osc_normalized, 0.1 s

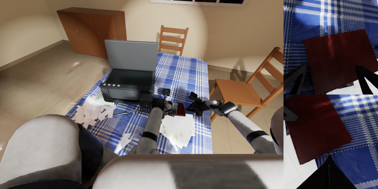R 537 -251 18, 35 58 -74, 86 -51 0, 0. L 539 -114 34, 52 -39 -76, -37 -90 22, 88. Base. Camera 65 58 633, 70 0 -71, 0 -100 0

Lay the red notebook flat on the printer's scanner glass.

[0.000, 0.000, 0.000, 0.000, 0.000, 0.000, 1.00, -0.002, 0.003, -0.005, 0.005, 0.002, -0.002, -0.95, 0.000, 0.000, 0.000]
